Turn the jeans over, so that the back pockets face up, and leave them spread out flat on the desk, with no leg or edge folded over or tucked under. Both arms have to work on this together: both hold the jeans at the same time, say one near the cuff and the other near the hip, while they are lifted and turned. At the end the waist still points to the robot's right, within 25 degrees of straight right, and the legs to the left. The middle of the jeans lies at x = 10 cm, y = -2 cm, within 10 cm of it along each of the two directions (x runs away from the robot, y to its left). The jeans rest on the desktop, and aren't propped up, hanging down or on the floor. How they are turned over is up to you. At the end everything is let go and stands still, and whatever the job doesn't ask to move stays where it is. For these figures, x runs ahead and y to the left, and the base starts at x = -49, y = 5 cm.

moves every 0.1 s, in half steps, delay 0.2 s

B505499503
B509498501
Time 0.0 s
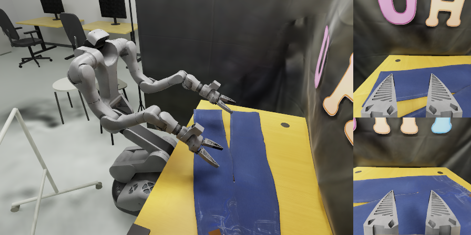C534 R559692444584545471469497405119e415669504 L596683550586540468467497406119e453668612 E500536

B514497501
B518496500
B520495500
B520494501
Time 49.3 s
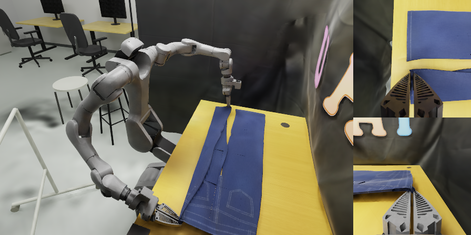C534 R508715371590531468467498405005e387665467 L605712606521598492468499405009e519595624 E500536

R508500498 L464490518490500470500e351598566
R509502497 L463472521486500456500e312626581
R509504497 L452456535481496447500e273638590
R511502501 L438444569476490440500e232636594
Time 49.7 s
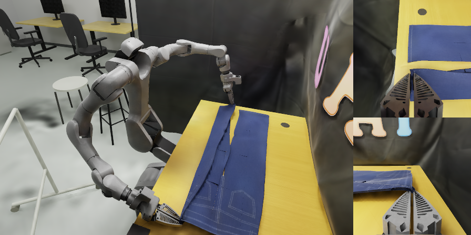C534 R509714371590530468467498406005e388665467 L610705603533594488465501406009e510599629 E500536

R510502505499498503507 L431448609481482449500e249598587
R508502504 L437450666493472460500e273554577
R505500503500500500507 L439456680501472470500e310518562
R500500500 L500500500500500500500
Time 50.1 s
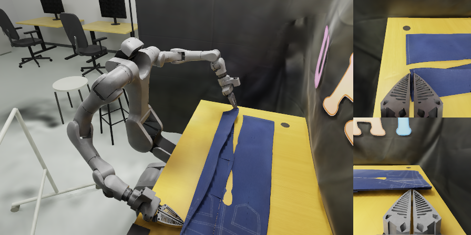C534 R510715370589531468467498406003e389665467 L611704587544586474457495410009e501613633 E500536

R500500500500500500507 L500500500500500500500
L534442527500496487500
L504484532503496495500
L492502513
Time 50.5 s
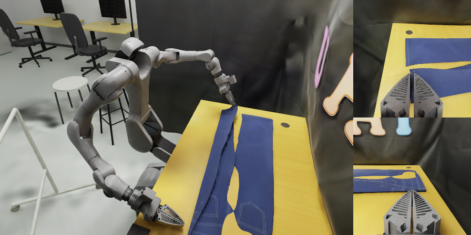C534 R510715370589531468467498406000e389665467 L609700591552581473460494408009e491615637 E500536

L501492515e492516501
L502492514e492516501
L504490511
L504492511
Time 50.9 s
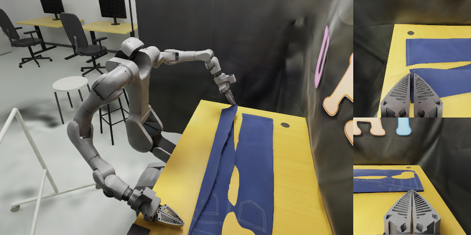C534 R510715370589531467466498406000e389665467 L609700593552581473460495408009e490616637 E500536

L501498508
L499498504
L499500503
hold
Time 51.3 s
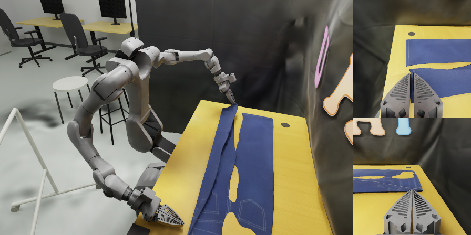C534 R510715370589531467466498406000e389665467 L609699594552581474461495408009e489616637 E500536

hold
hold
hold
R494500502500500500526 L494492502497498491500
R488500502500500500526 L489486504494498483500
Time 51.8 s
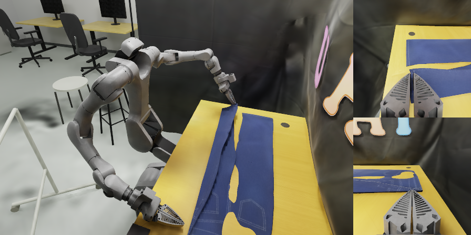C534 R510715370589531468467498406000e389665467 L609699594552581474461495408009e489617637 E500536

R480498504500500500515 L473490502491498478500
R477498506 L465488503489500472500e383542509
R473496507 L458488506487498468500e372540502
R473494507 L454488509487498468500
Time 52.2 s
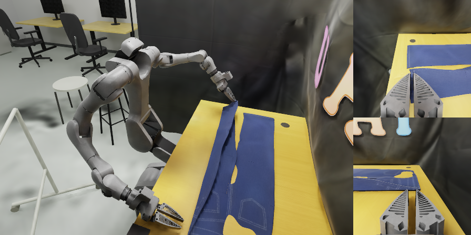C534 R508715371589531467467497406024e388665468 L608694595564571472461498408009e475624639 E500536

R473490507 L455486511486498469500
R475490506 L458482512486498469500
R475488506 L460482513487496466500
R473486507 L460482513487496466500
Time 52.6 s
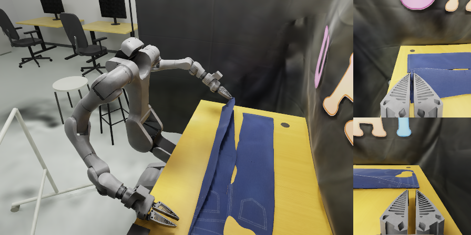C534 R503713372589531467467497406024e385662470 L601690597579551467462500408009e452631637 E500536

R473484507 L459484516485496467500
R473484509 L460486520485496467500
R473482509 L461490521485496467500
R473480507 L463490521486496465500
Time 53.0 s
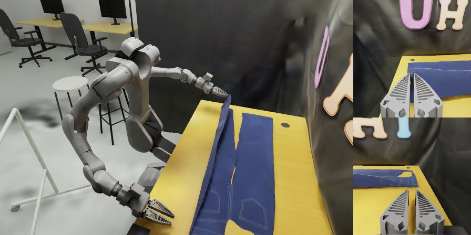C534 R499711372589531467467497406024e382660472 L594687599588531465462501407009e437637630 E500536

R473478507 L463492521486494465500
R473476507 L465494522486494465500
R473474507 L465496522486496465500
R477476506 L469498521487496466500
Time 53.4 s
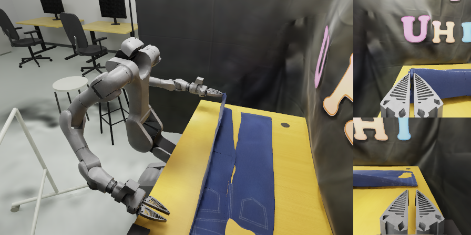C534 R493706374589531467467497406024e378656474 L585686602593502464464501407009e431649618 E500536

R483486506 L482498516489496478500
R485488505 L487498513492496484500
R485486505 L485498511492496482500
R487488504 L487500511492496484500
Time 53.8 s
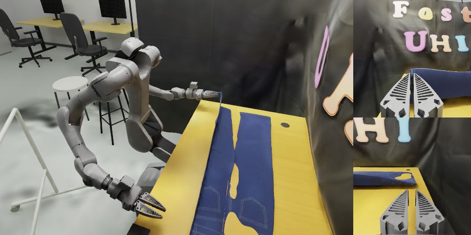C534 R489702375589531467467497406024e375653476 L579687604592483466465501406009e435659609 E500536

R489492504 L490500509493498485500
R491494503 L492498509494498489500
R491492503 L492498509495498491500
R491490503 L490498509494498489500
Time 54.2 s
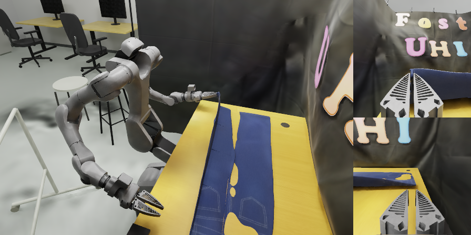C534 R488699375589531467467497406024e374651477 L576688605590473467466500406009e441664606 E500536

R491492503 L490500509496498489500
R492496503 L494500508497498491500
R496498501 L498498507
L500496506e506496511
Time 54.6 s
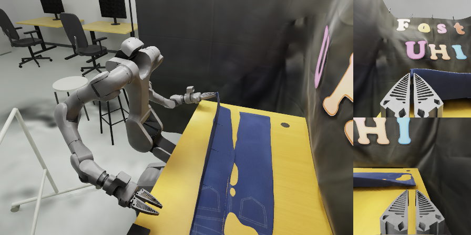C534 R486698375589531467467497406024e373650477 L574688606588465468466500406009e446667604 E500536

L500496506e500494513
L499498509
L499498509
L499500504
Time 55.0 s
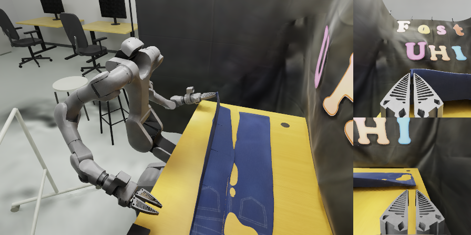C534 R486697376589531467467497406024e373650477 L574688606588464469466500406009e448667604 E500536

hold
hold
hold
hold
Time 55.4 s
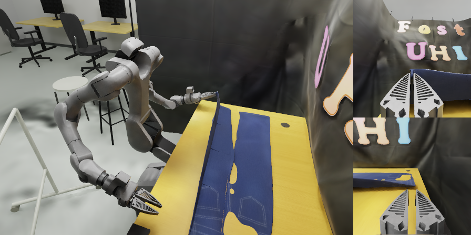C534 R486697376589531468467498406024e373649477 L574688607588464469467499406010e448667604 E500536

L498510501
L498522501
L496534499501500504500
L491540503503500508500e515496514
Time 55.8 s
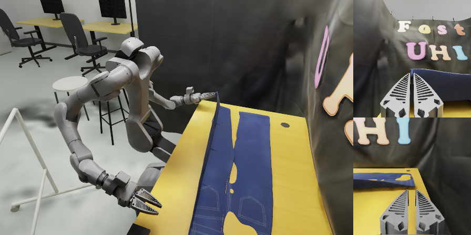C534 R486697376589531468466498406024e373649478 L574690607588464469467499406010e449667604 E500536

L477536508503502509500e497486524
L465532514506502511500
L459530516506500513500
L461532511505500515500
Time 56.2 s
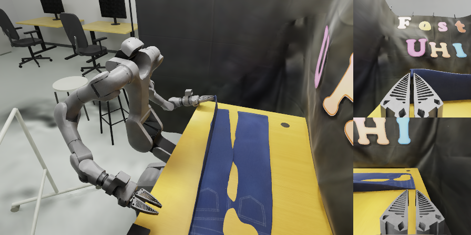C534 R486697376589531467466498406024e373649477 L571697608590469469467499406010e450666606 E500536

L472526505504500513500e474476523
L478526503502502512500e479476526
L480522502504502511500
L482520504504502511500
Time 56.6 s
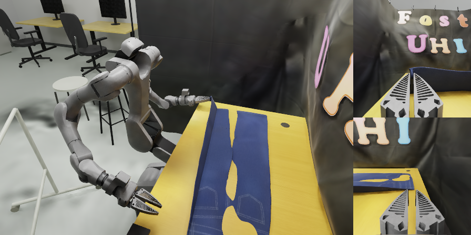C534 R486697376589531467466498406024e373649477 L565701610592477469468499405010e443662610 E500536

L484518501503502509500
L487514500503502508500
L491512499502502506500
L491512499502502506500
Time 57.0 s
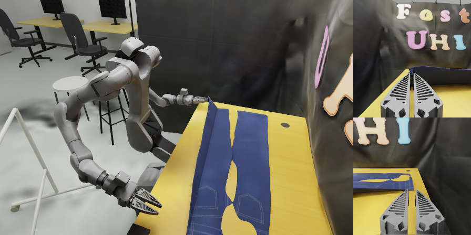C534 R486697376589531467466498406024e373649477 L562704612593483468467499405009e440659613 E500536

L491514499503500508500
L491514499503500508500
L492510496
L496506495
